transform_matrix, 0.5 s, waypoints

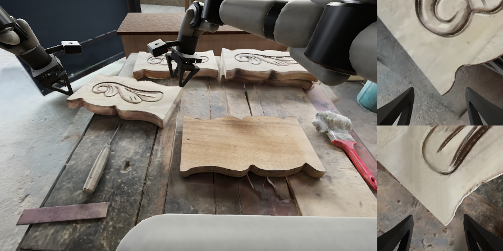R 578 97 81, -15 26 -95, 85 52 1, 57. L 540 439 69, 15 -21 -97, -80 -60 0, 56. Base. Camera 63 57 407, 69 1 -72, 2 -100 1
right matrix: -0.501 0.852 -0.151 0.578 0.812 0.523 0.260 0.097 0.300 0.008 -0.954 0.081; gripper: 0.057
left matrix: 0.580 -0.801 0.150 0.540 -0.774 -0.599 -0.207 0.439 0.256 0.005 -0.967 0.069; gripper: 0.056
base: 0.000 0.000 0.000

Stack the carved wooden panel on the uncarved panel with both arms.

right matrix: -0.507 0.847 -0.156 0.583 0.811 0.531 0.246 0.100 0.292 -0.002 -0.956 0.033; gripper: 0.058
left matrix: 0.599 -0.783 0.164 0.541 -0.756 -0.622 -0.205 0.434 0.263 -0.001 -0.965 0.026; gripper: 0.057
